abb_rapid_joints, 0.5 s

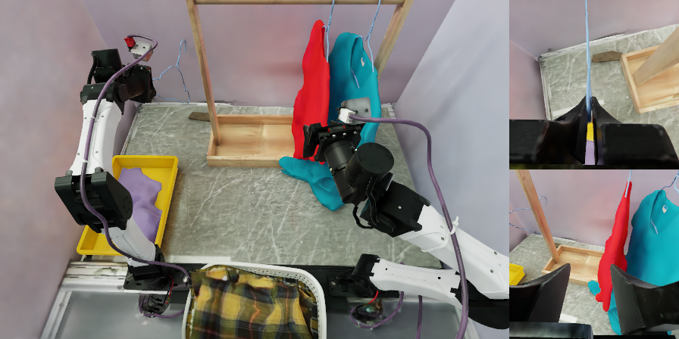R joints 58 52 65 -8 45 -3, 245 -133 425, 97 23 7, 23 -97 0, 60. L joints 9 98 105 -37 16 16, 483 341 319, 86 -15 -48, -23 -97 -9, 3. Camera -185 -11 884, 56 4 -83, 3 -100 -2
T_ROB_R: MoveAbsJ [58.1,52.1,65.2,-8.2,44.9,-3.3], vmax, fine, tool0;
T_ROB_R: g_MoveTo 60.3;
T_ROB_L: MoveAbsJ [8.8,98.4,104.8,-36.9,16.4,15.6], vmax, fine, tool0;
T_ROB_L: g_MoveTo 3.4;

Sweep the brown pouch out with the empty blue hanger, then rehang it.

T_ROB_R: g_MoveTo 61.6;
T_ROB_L: MoveAbsJ [8.6,101.0,103.4,-33.4,19.5,16.5], vmax, fine, tool0;
T_ROB_L: g_MoveTo 0.0;
